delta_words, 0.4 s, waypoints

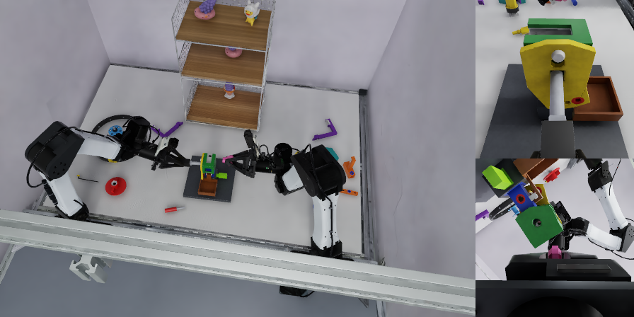R -21 1056 666, -99 0 12, -9 -56 -82, 17. L -187 1101 688, 91 40 -12, -13 -1 -99, 20. Camera 1202, 1 84 54, 100 -1 0

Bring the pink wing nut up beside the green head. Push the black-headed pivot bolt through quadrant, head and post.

R right 0 tipaway 0 close 17 L right 5 up 4 near 1 tipaway 0 close 20
